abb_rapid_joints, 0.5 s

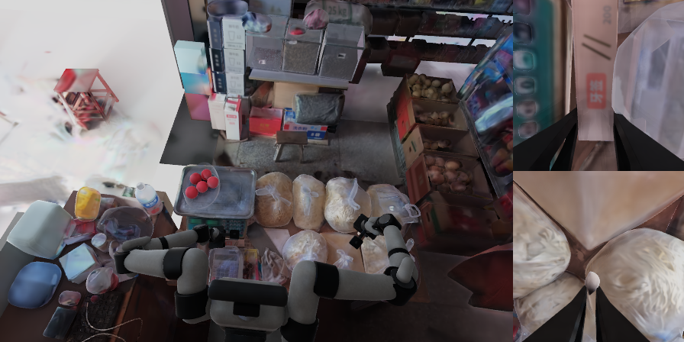R joints -39 80 -47 -84 -55 -44 -32, 393 -483 142, 20 -8 -98, 59 80 6, 9. L joints -30 65 -66 -121 2 39 -36, 315 154 30, 3 -26 -97, -100 -10 0, 34. Camera -113 -14 1318, 55 3 -83, 8 -100 2
T_ROB_R: MoveAbsJ [-39.5,79.6,-47.1,-83.7,-55.0,-44.1,-32.1], vmax, fine, tool0;
T_ROB_R: g_MoveTo 8.9;
T_ROB_L: MoveAbsJ [-30.1,64.7,-66.3,-121.1,1.6,39.0,-35.8], vmax, fine, tool0;
T_ROB_L: g_MoveTo 33.6;

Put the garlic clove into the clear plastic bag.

T_ROB_R: MoveAbsJ [-53.4,89.3,-57.3,-110.2,-34.3,-29.1,-51.4], vmax, fine, tool0;
T_ROB_R: g_MoveTo 5.2;
T_ROB_L: g_MoveTo 27.9;
